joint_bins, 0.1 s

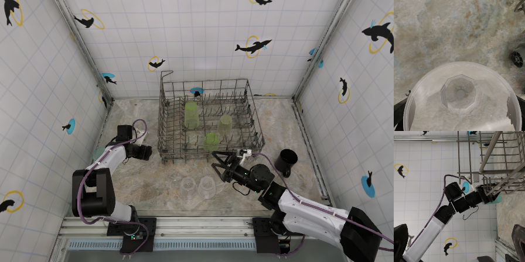R joints 50 50 16 32 -6 91, 200 -42 242, 56 83 -3, -2 -2 -100, 95. L joints 3 84 47 -26 10 18, 334 299 79, 46 -14 -88, -27 -96 1, 82. Camera -171 15 971, 57 2 -82, 0 -100 -2

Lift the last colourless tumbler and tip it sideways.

128 128 128 128 128 128 254 129 127 129 125 129 128 206
